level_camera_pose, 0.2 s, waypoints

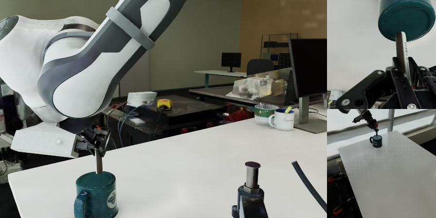R -160 240 624, 24 78 57, -94 4 34, 17. Camera 408, 0 21 98, 100 0 0
R460560406524578557406504534017

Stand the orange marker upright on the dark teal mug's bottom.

R457562407522577560406500534000
